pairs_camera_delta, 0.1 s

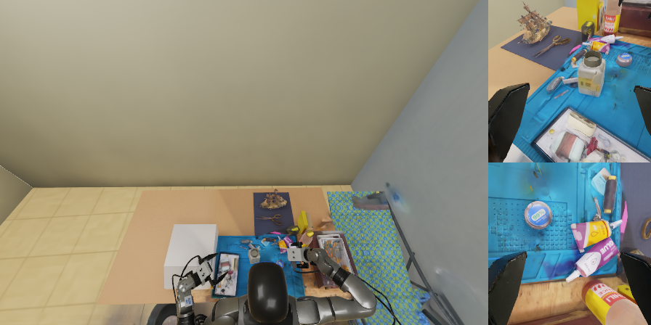R 232 438 916, -42 38 82, 0 -91 42, 73. L -102 444 844, 79 -25 56, 55 69 -47, 82. Camera 1114, -1 -66 -75

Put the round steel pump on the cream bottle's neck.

R: position x=-10 y=+10 z=+9 rotation rx=-1.2 ry=+0.2 rz=-8.1 grip=-1 | L: position x=+24 y=+9 z=+19 rotation rx=+1.2 ry=+1.9 rz=+1.0
